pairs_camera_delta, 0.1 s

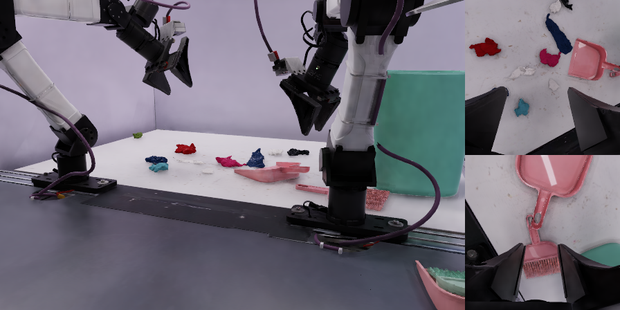R 173 -64 877, -32 79 53, 66 -21 72, 45. L -143 -186 1049, 65 45 61, 72 -10 -69, 85. Camera 280, 0 -97 -23

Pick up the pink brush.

R: position x=+15 y=+55 z=-19 rotation rx=-4.5 ry=-11.8 rz=-6.7 grip=-1 | L: position x=+0 y=+0 z=+0
